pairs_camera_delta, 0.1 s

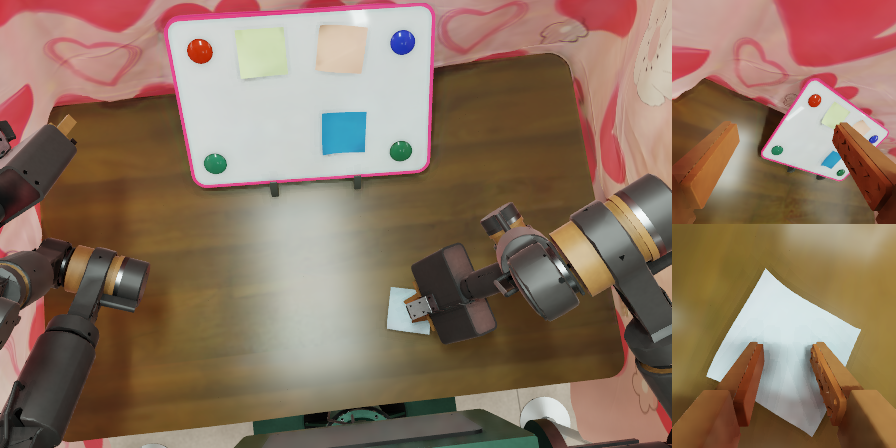R 135 146 1099, -46 32 82, -37 -92 15, 26. L -351 -109 791, 11 -63 77, 82 -38 -43, 53. Camera 1132, 0 -17 -98

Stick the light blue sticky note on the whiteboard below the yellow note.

R: position x=-2 y=-3 z=+0 rotation rx=-0.1 ry=-0.2 rz=-0.5 grip=+1 | L: position x=+0 y=+0 z=+0 grip=-1
